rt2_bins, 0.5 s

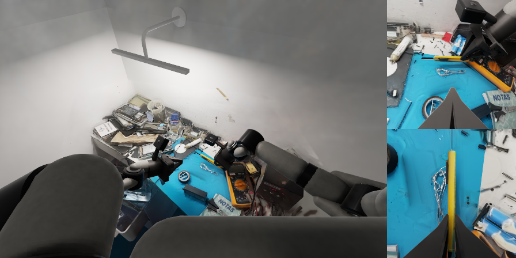R 477 -38 57, 22 35 -91, 81 -58 -3, 7. L 426 113 137, 49 -76 -42, -71 -63 31, 0. Base. Camera 65 61 680, 70 0 -71, 1 -100 0

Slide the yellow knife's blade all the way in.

0 115 134 141 154 170 143 255 138 114 128 126 127 129 255 128 128 128
